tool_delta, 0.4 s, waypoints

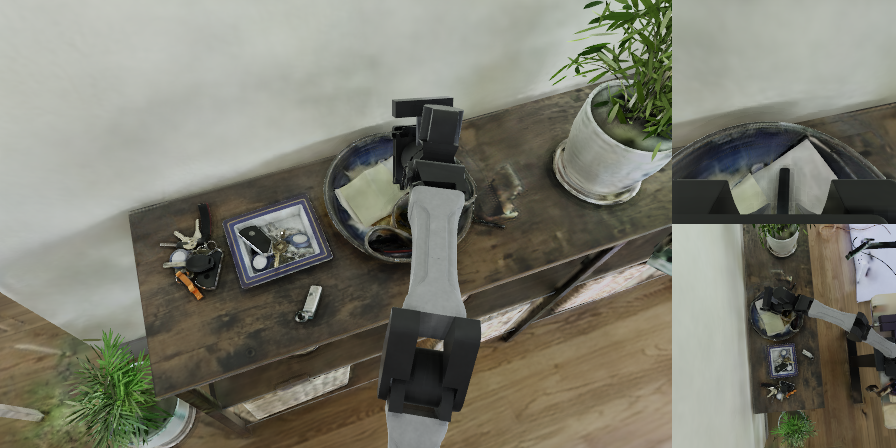R 126 705 523, -11 62 78, 99 3 12, 21. Camera 757, 0 87 50, 100 0 0

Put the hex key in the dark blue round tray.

R569508429495514499499
